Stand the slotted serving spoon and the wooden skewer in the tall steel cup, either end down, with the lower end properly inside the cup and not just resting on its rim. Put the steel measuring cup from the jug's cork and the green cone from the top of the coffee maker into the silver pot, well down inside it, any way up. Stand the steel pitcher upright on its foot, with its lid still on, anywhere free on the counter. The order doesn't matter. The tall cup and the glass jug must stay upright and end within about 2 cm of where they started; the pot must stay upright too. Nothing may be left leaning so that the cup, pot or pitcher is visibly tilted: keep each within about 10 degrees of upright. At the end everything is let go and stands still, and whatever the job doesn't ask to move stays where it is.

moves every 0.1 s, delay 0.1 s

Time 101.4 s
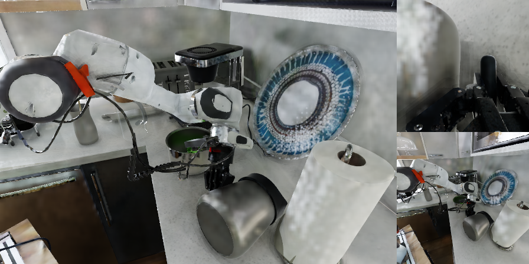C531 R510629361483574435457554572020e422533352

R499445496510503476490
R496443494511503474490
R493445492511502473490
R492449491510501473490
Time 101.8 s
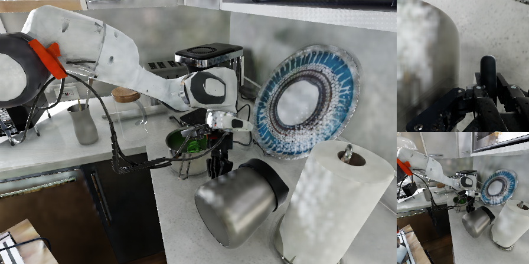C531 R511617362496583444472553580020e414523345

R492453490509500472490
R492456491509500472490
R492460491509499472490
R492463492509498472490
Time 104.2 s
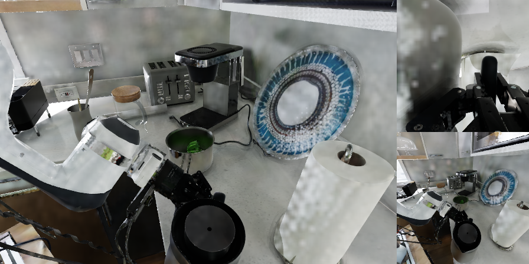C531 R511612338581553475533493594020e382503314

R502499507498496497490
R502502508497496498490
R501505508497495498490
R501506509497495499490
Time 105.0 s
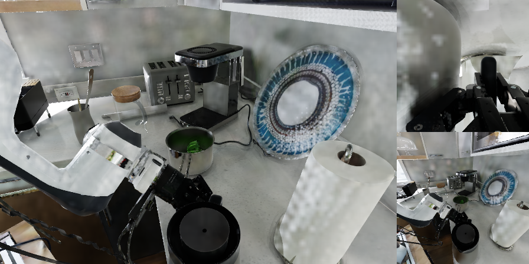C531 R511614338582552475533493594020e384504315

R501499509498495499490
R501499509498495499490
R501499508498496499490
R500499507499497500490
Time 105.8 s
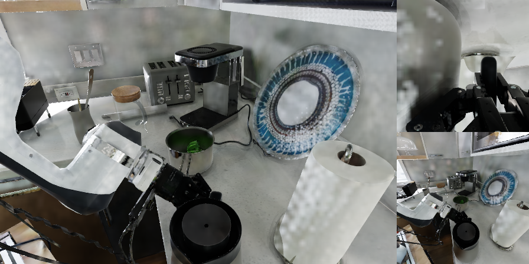C531 R511614341584550478529494596020e385504316

R501499498
R501499498
R501499498
hold
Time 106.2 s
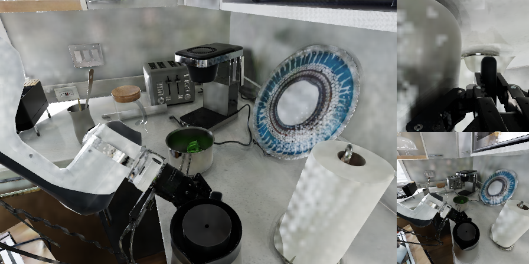C531 R511614340583551478529494596020e385504316

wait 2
R500500499
R500502499
R500502499
hold
R500502500500500500514
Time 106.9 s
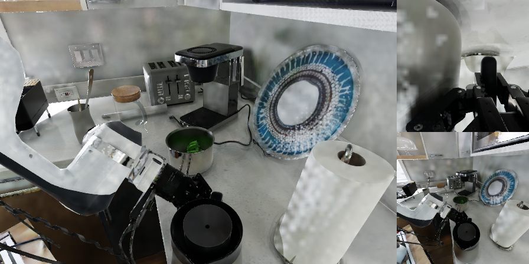C531 R512614340583551478529494596020e385504316

R500502500500500500514
R500502500500501500514
R498503499500501500507
R497505499
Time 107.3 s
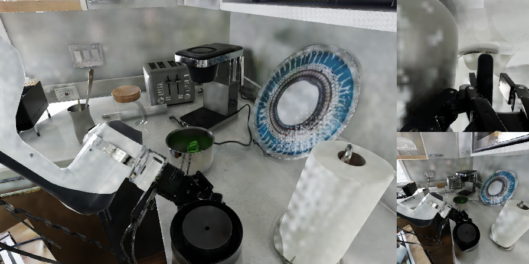C531 R512613340584550478528494596034e385504316

R496506499
R496505499
R497504499
R497502499
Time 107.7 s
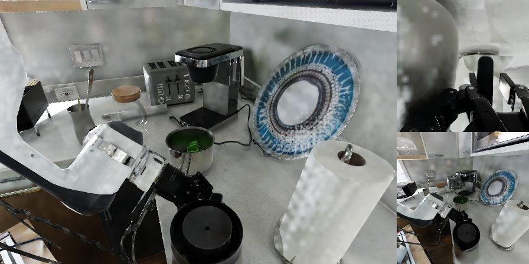C531 R512614340584550478528495596034e385504316

R497501499
R497501499
R490492502
R484484505
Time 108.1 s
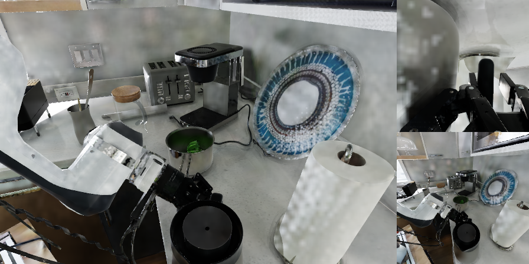C531 R512615340583550478529495596034e384504316

R477474508
R472465510
R470454510
R469447509
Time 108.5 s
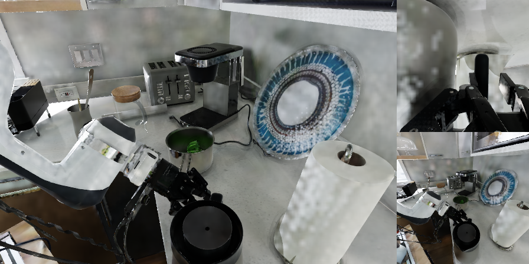C531 R507610342583551476531494595034e378503313

R469441508
R469438508
R476453505
R482469503
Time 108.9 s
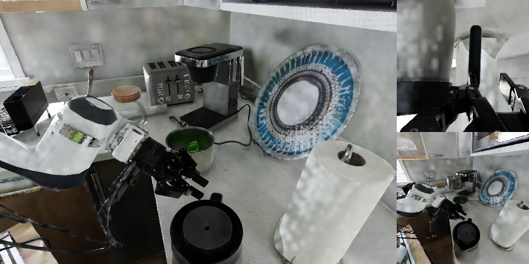C531 R500594345583551476531493595034e366503306

R488485501
R493493502
R496495503
R497495504
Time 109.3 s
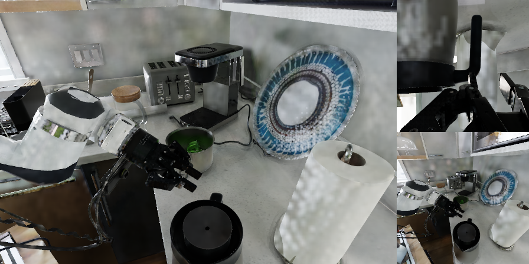C531 R498592344583550477530494595034e361504302

R498494504
R498494502
R499496501
hold
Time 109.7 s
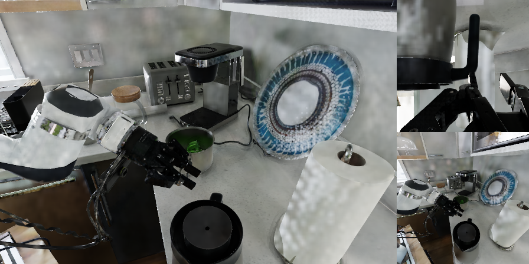C531 R498591345584550478529494596034e360504302

hold
hold
hold
hold
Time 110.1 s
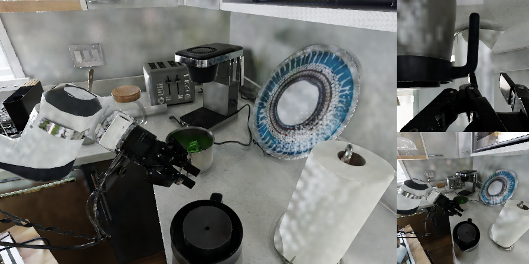C531 R497590345584550478529494596034e360504301

hold
hold
hold
hold
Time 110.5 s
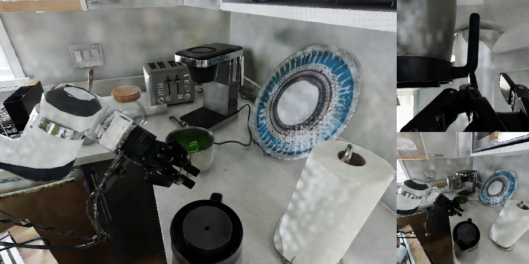C531 R497590345584550478529494596034e360504301

hold
hold
hold
hold
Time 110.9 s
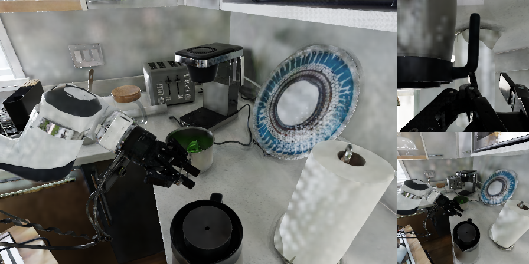C531 R497591345584550478529494596034e360504301

hold
hold
hold
hold
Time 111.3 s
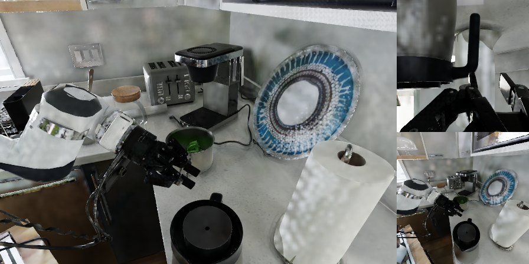C531 R497591345584550478529494596034e360504301

done
